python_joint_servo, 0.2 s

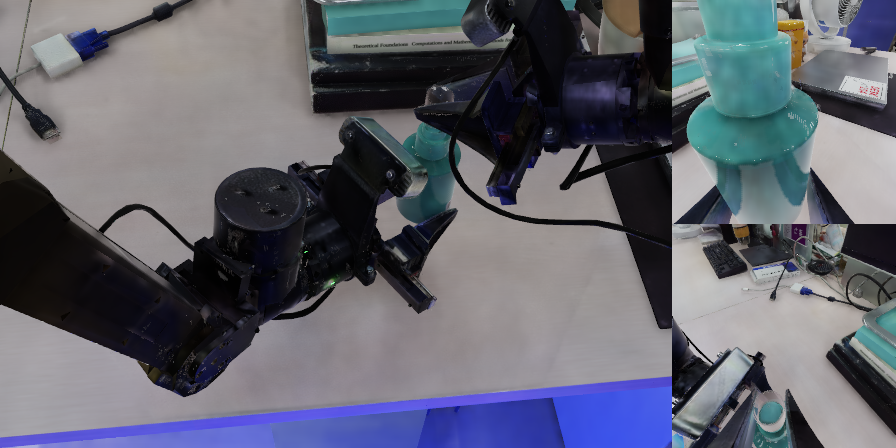R joints 19 80 52 -4 -37 -21, 336 -83 194, 42 79 -44, 87 -48 -3, 19. L joints -45 118 43 64 11 4, 335 -82 83, 55 -81 -21, -83 -56 1, 46. Camera -39 19 617, 55 -4 -83, -7 -100 0
right.servo_j([0.325, 1.402, 0.916, -0.066, -0.654, -0.363])
right.gripper.move(0.019)
left.servo_j([-0.778, 2.064, 0.752, 1.124, 0.190, 0.064])
left.gripper.move(0.046)

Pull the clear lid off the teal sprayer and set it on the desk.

right.servo_j([0.326, 1.400, 0.934, -0.087, -0.650, -0.365])
right.gripper.move(0.000)
left.servo_j([-0.777, 2.066, 0.754, 1.136, 0.197, 0.065])
left.gripper.move(0.000)
